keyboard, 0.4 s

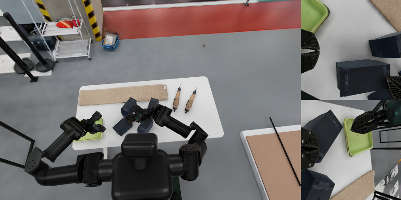R -200 1278 565, -80 60 9, 11 -1 99, 0. L -375 1312 506, 34 90 29, 66 -1 -75, 2. Camera 1408, -1 87 50, 100 2 0

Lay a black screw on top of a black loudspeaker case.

L> d48 r32 w5 e9 x2
